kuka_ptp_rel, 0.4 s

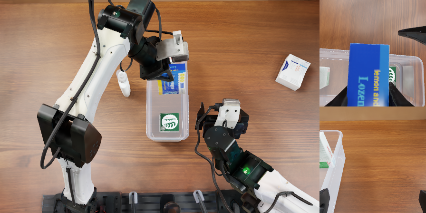R joints 45 51 18 0 43 23, 265 -149 161, 92 -6 -40, -6 -100 1, 94. L joints -24 117 116 -82 35 59, 344 -3 228, -13 -58 -80, -98 -3 18, 32. Camera 31 27 911, 30 0 -95, -2 -100 0

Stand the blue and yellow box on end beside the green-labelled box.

R: PTP_REL {A1 -16.19, A2 1.38, A3 3.91, A4 -6.21, A5 -13.75, A6 -2.70}
R: GRIP(94.6)
L: PTP_REL {A1 1.00, A2 1.62, A3 1.50, A4 1.26, A5 -1.11, A6 3.48}
L: GRIP(29.2)
